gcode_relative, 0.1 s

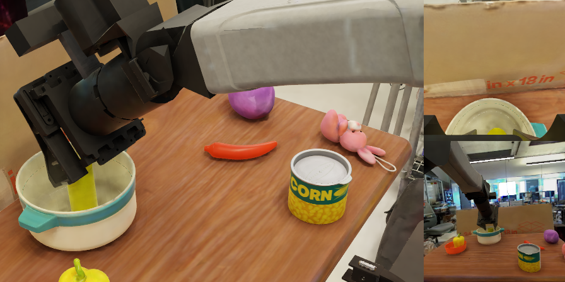R 644 -6 62, 77 -1 -64, -2 -100 -1, 50. Camera 198 367 494, 48 -66 -58, -81 -58 0

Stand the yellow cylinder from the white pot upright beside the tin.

G91 G1 X-0.8 Y-0.1 Z0.1
